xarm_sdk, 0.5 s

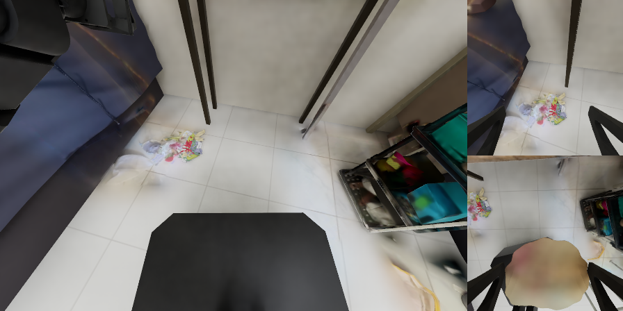R 529 -278 71, 15 -3 -99, -25 -97 -1, 97. L 613 284 -94, 84 12 -54, 5 -99 -14, 99. Base. Camera 221 23 13, 51 -1 -86, -1 -100 1
right.set_servo_cartesian([529.0, -277.8, 71.5, -179.7, -8.9, -14.8])
right.set_gripper_position(825)
left.set_servo_cartesian([612.7, 284.5, -94.1, -165.4, -56.3, -9.3])
left.set_gripper_position(845)
base.move(0.0, 0.0, 0.0)

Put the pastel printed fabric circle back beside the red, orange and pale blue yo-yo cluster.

right.set_servo_cartesian([539.1, -283.3, 82.1, -179.7, -9.0, -14.7])
right.set_gripper_position(814)
left.set_servo_cartesian([612.5, 281.5, -86.4, -165.0, -56.2, -10.4])
base.move(0.1, -0.1, 0.0)
